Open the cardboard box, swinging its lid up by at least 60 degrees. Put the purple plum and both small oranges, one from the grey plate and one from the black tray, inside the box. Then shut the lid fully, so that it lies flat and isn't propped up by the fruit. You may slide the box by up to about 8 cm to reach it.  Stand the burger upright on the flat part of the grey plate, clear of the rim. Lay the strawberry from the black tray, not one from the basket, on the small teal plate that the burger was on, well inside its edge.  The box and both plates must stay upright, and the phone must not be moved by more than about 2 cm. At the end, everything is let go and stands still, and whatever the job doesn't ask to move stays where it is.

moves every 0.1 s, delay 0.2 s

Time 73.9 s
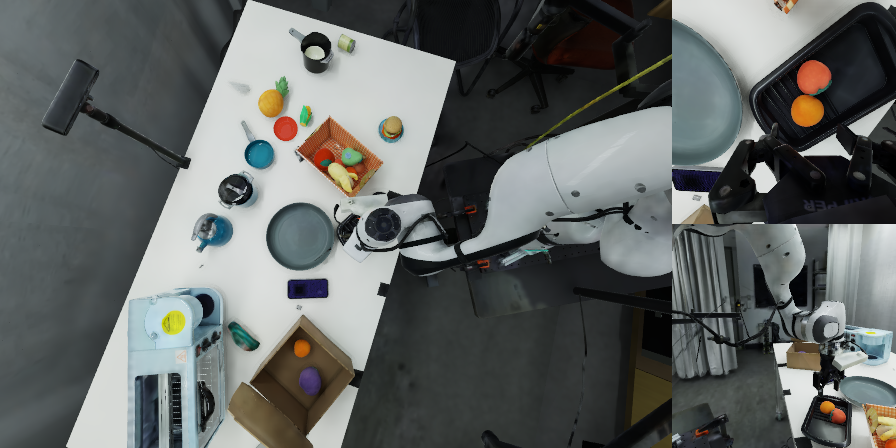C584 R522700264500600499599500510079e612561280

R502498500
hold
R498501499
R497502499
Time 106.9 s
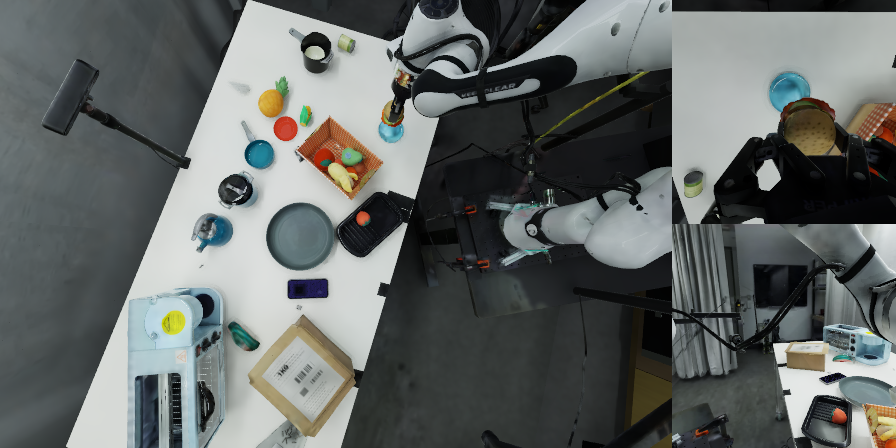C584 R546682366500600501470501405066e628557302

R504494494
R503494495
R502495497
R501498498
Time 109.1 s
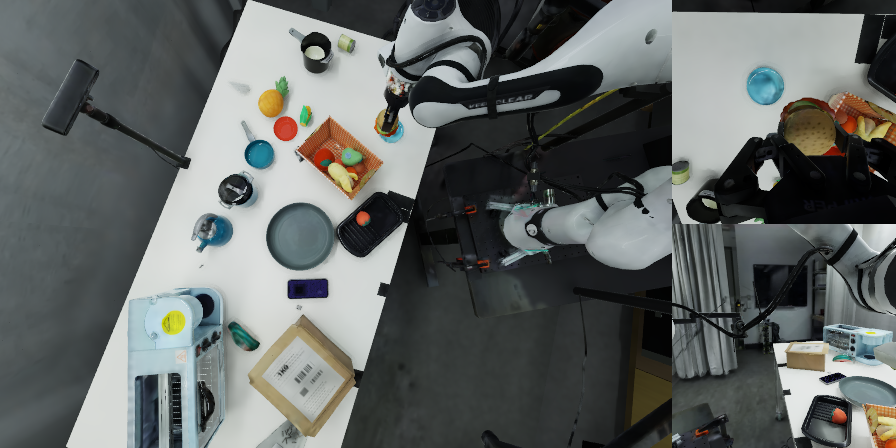C584 R538671351500600499470499405066e630553296

R472495465
R471498466501499499490
R470500466
R469501467501498499490
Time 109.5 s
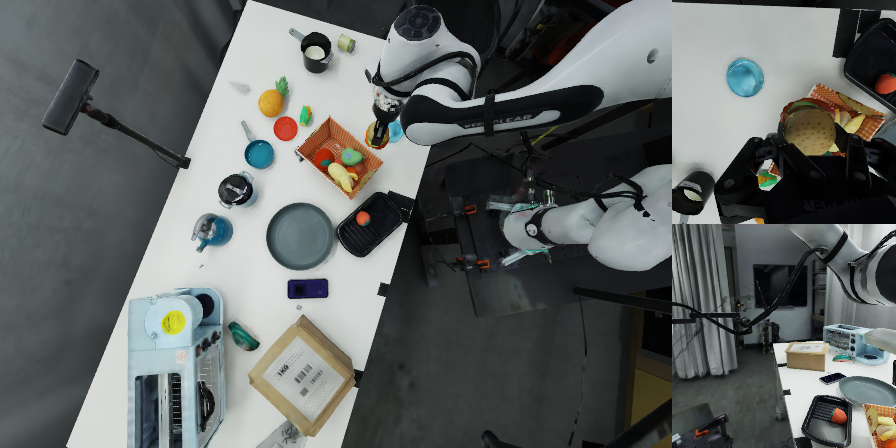C584 R528668337499600499472498404066e627553292

R468503468501498499490
R467503469502498498490
R467503470502498498490
R466503470502498498490
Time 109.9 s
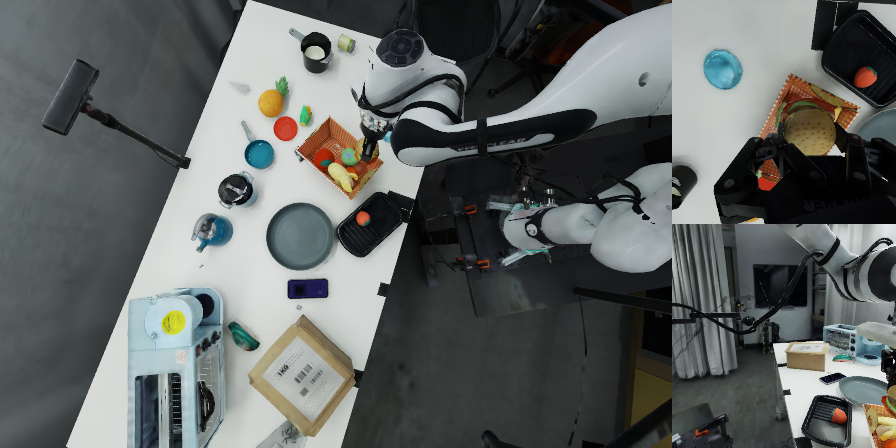C584 R521668326499600498473498404066e625554290

R466504470502498498490
R466504470502498498490
R465504470502498498490
R465504470502498499490
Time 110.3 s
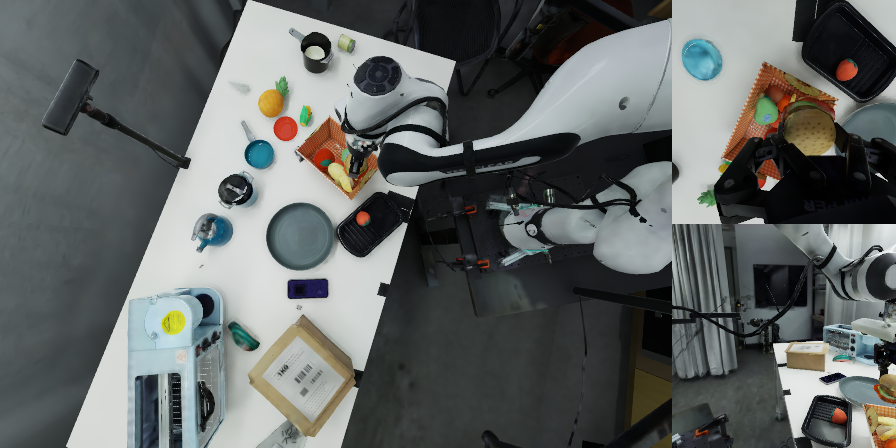C584 R511668314499600498476498403066e620557288

R465504469502498499490
R465504469502498499490
R464504469502498498490
R464505469502498498490
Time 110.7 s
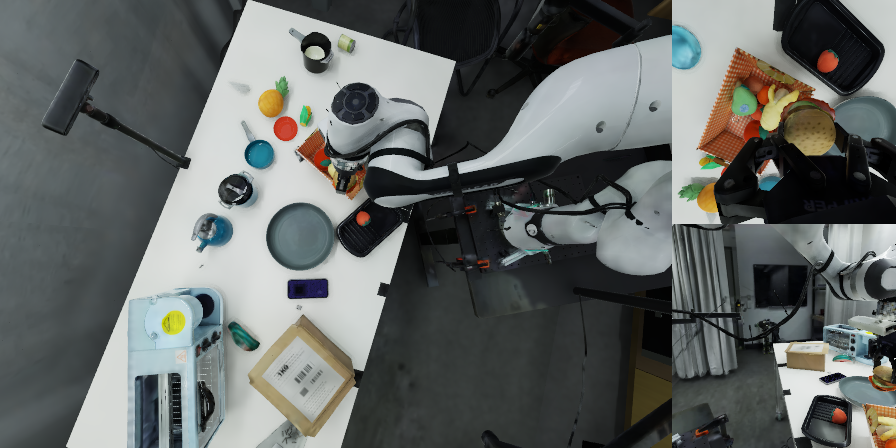C584 R503668302499600498478498403066e614560286

R463506469502498499490
R463510469502498499490
R463513469503498499490
R464518470503498499490
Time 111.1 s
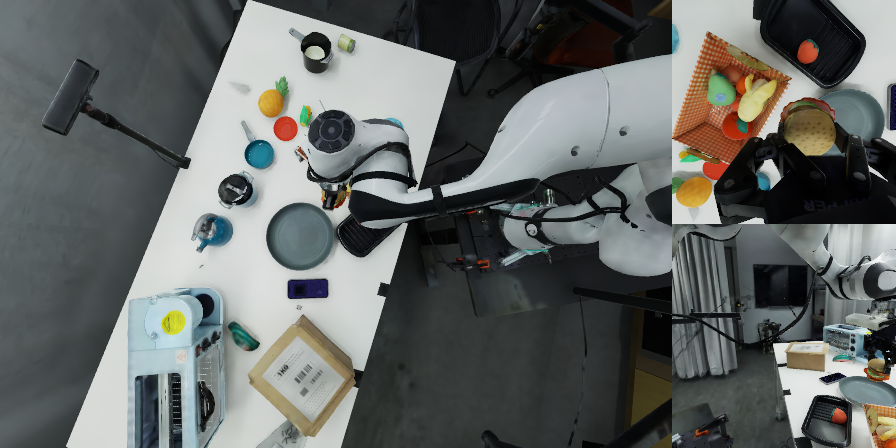C584 R495668292499600497479497402066e609565284

R464522471503498499490
R465527472502498499490
R466531474502498499490
R468535476503498499490
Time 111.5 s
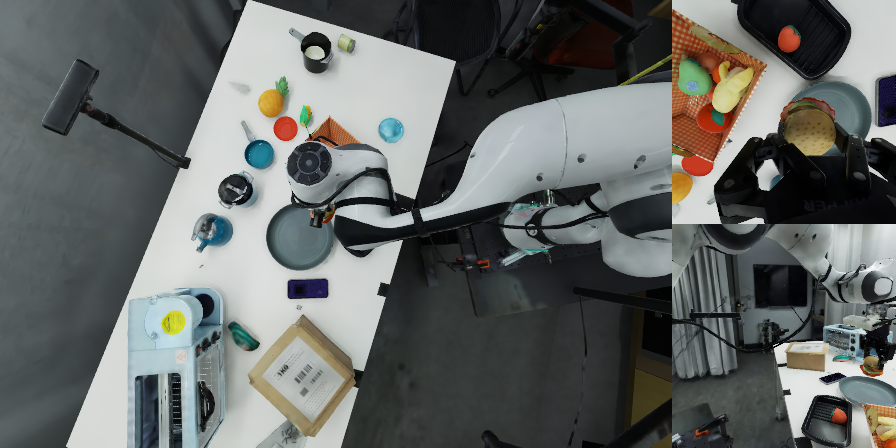C584 R487671281499600498481498402066e602571282

R469537478503499499490
R470539478503499499490
R470539479503498500490
R472542482504498500490
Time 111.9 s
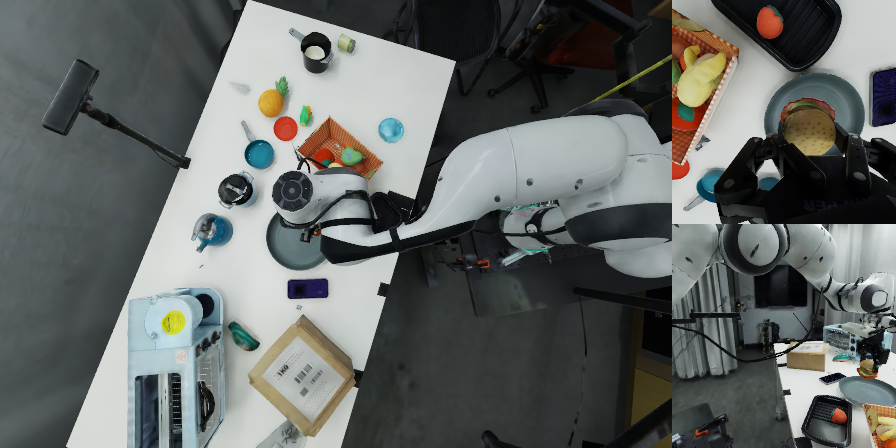C584 R480680272500600497483497401066e595581279

R474544484504498500490
R479546490504499500490
R483544495504499500490
R487538499505500500490
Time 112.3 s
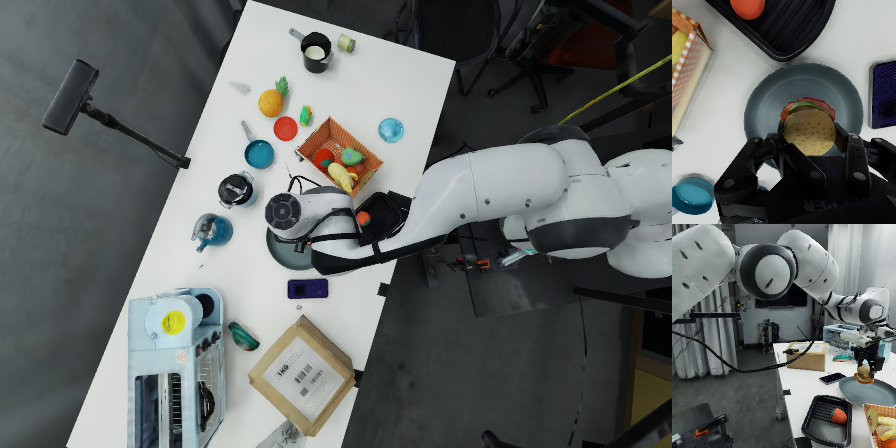C584 R474691265501600496485496401066e589592276

R488532502505500501490
R490526503505499501490
R490522503504499502490
R491519503504499502490
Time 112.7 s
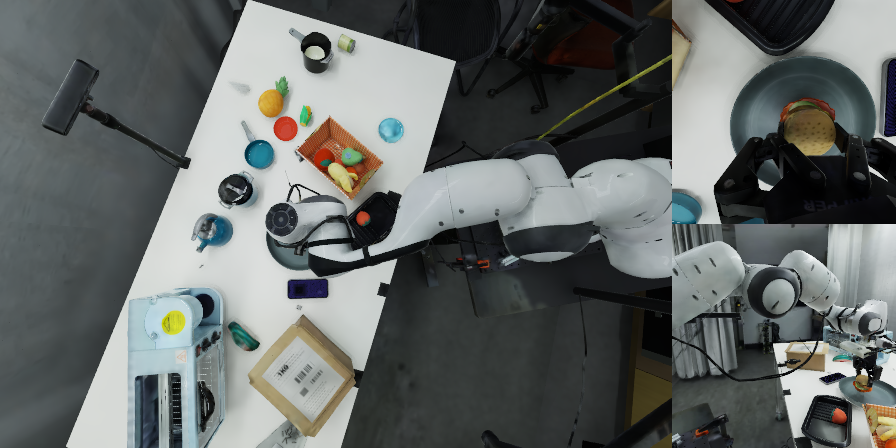C584 R473702264502600496485497401066e586601274

R491517502504499502490
R491514502504499502490
R491514502505499502490
R492515502505499502490
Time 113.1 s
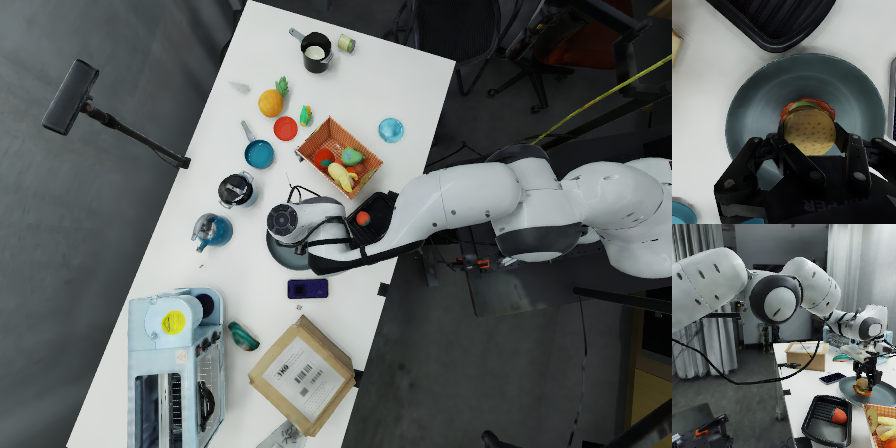C584 R472706264503600496484496401066e585605274

R492515502505499502490
R492513502504499502490
R492510502504499503490
R492508502504499503490
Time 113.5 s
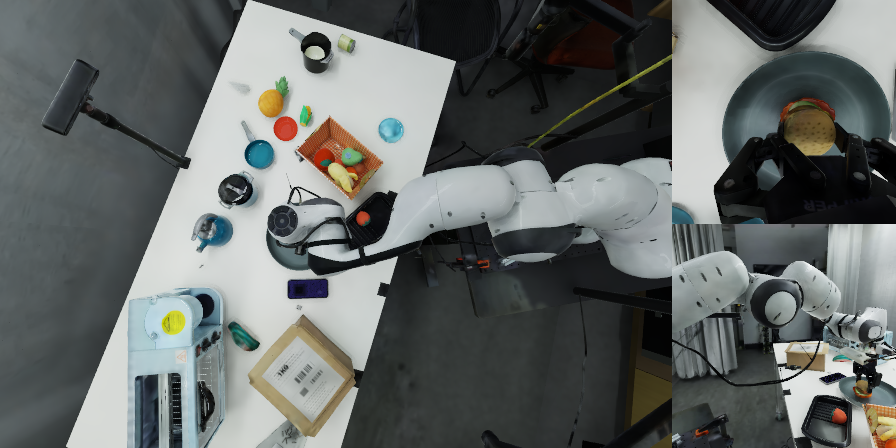C584 R472708264503600496484497401066e585607274

R493507502504498502490
R494507502504498502490
R495507502504498502490
R495507502504499502524
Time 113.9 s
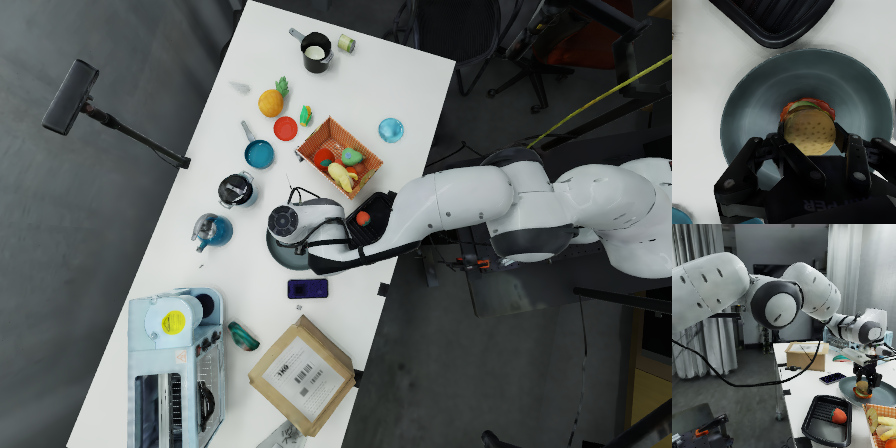C584 R471709264502600496484497401066e585607274

R496506501503499501524
R497503501502500500524
R499503501501500500517
R500501501500501500507
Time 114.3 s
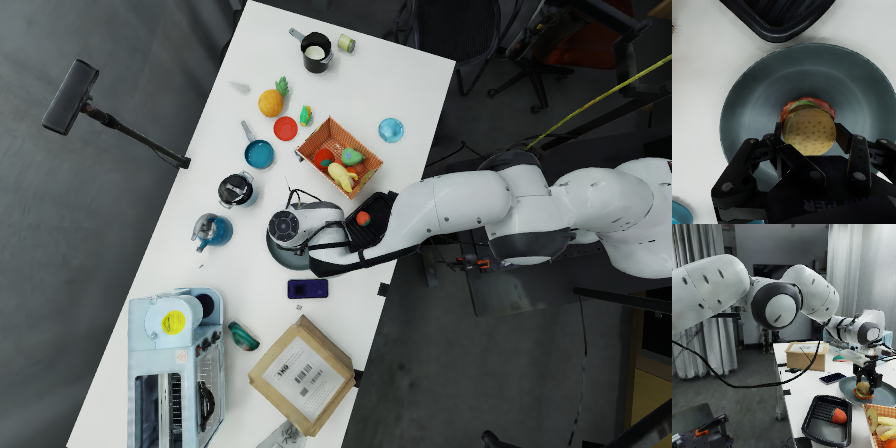C584 R470711264501600500486500401077e584608273

hold
R501498501
hold
hold
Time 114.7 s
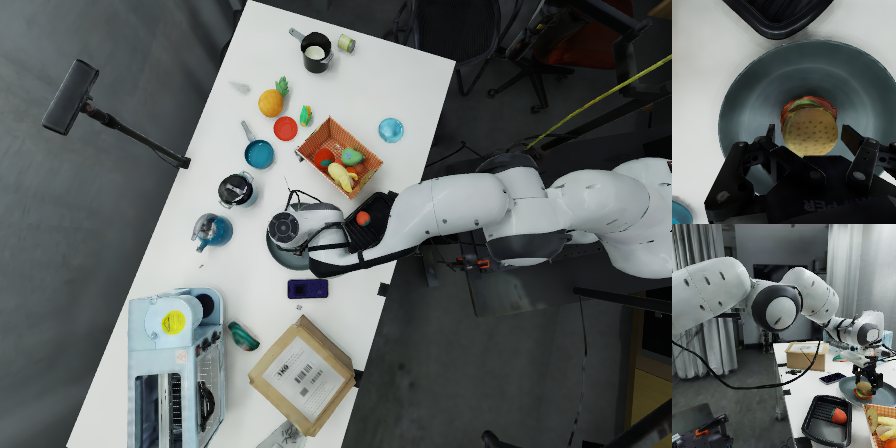C584 R470711264500600500485500401089e584610272

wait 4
R502499499
R502499499
R502499498
R502482498
R502464498
R505444499
R511430500
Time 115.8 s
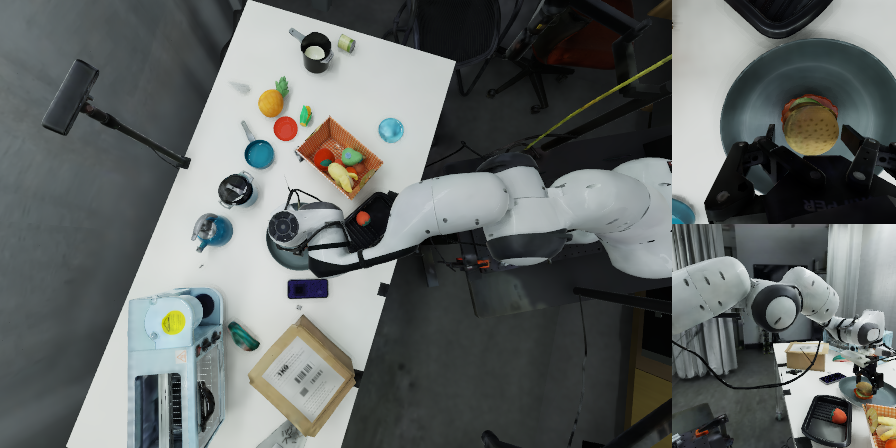C584 R469710265499600500485500401089e584608272

R524435503499503497500
R536447506499505497500
R549467508499508496491
R557482510499510496491
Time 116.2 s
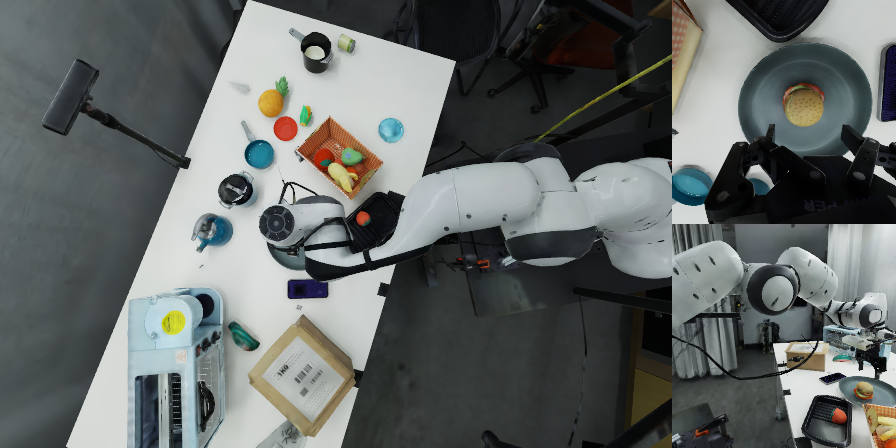C584 R469692265497600501484500401089e587598273

R560492510499511498488
R561495511499511499495
R562496511499511499490
R562494512499512499494
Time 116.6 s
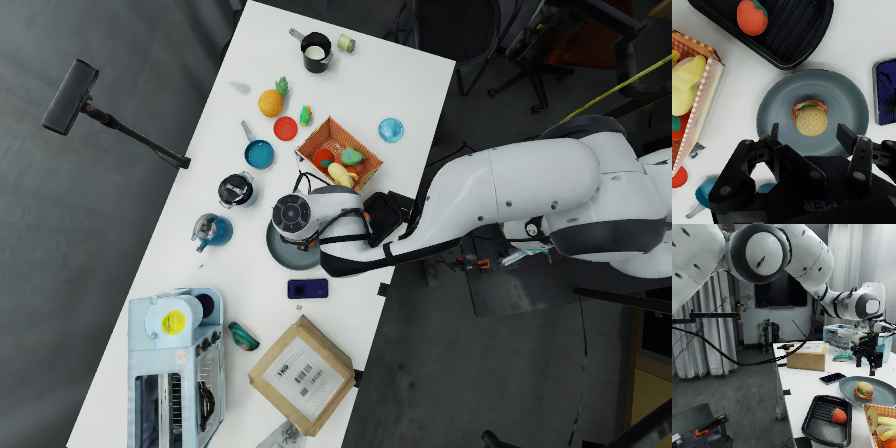C584 R480686269500600501475501403078e594582276

R560494512499512500494
R559494513500512500500
R558496513500512500500
R557497512500511500500
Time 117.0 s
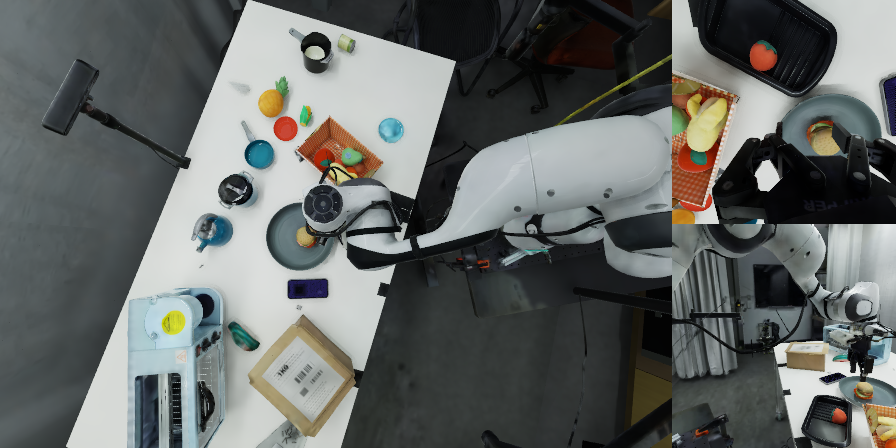C584 R497686273501600500463500407068e604569277

R555499512500512501500
R553501512500512501500
R539500508499509501500
R532506506499509501500
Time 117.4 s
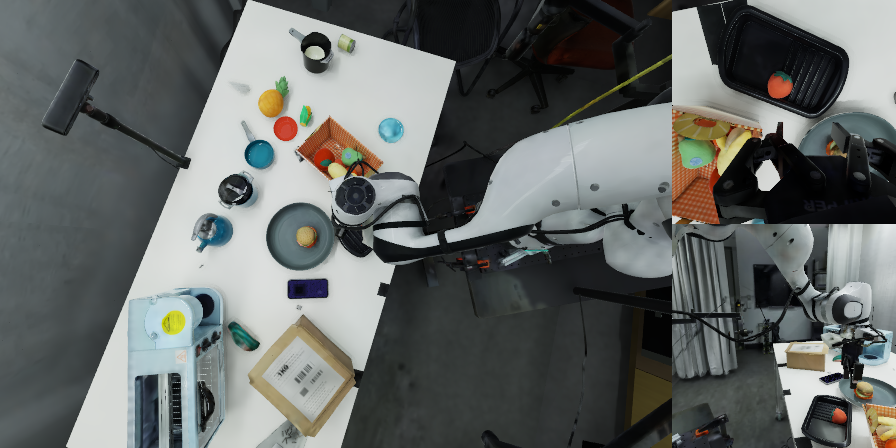C584 R512687277502600501452501412068e612561277

R525510505499509502500
R521514504500509501500
R515510503500507501500
R508509501500506501500
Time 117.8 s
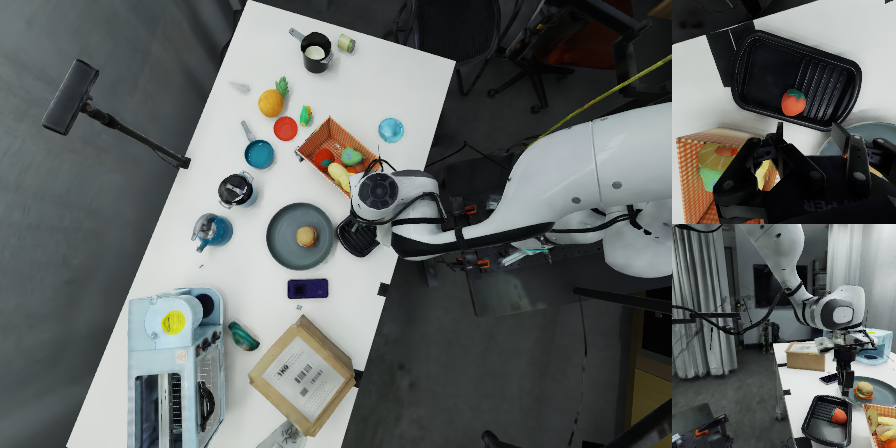C584 R520690279501600500446501416068e616557277

R503508501500505501500
R501508500500504501500
R499509500500504501500
R498510500500504501500
